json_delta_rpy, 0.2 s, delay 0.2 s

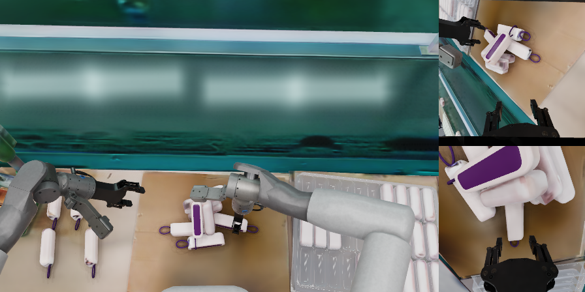R 391 -63 68, -1 0 -100, 98 -21 0, 52. L 424 229 152, 14 -66 -74, -42 64 -65, 54. Camera 59 -4 1197, 45 0 -89, 2 -100 1

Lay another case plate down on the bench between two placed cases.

{"right": {"position": {"x": 0.8, "y": -2.1, "z": -17.0}, "rotation": {"roll": -0.1, "pitch": -0.1, "yaw": 0.0}, "grip": 0.74}}
